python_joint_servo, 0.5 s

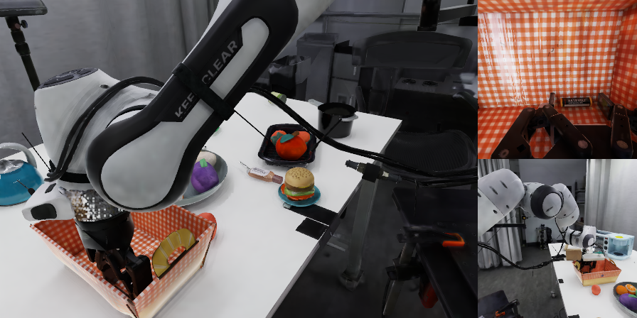R joints -7 53 15 -85 -13 136 -48, 701 73 19, -2 5 -100, -87 49 4, 68. Camera 464 398 458, 12 -86 -49, -99 -13 -3
arm.servo_j([-0.131, 0.924, 0.269, -1.478, -0.234, 2.369, -0.839])
arm.gripper.move(0.068)

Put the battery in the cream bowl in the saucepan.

arm.servo_j([-0.136, 0.922, 0.275, -1.483, -0.234, 2.371, -0.840])
arm.gripper.move(0.007)
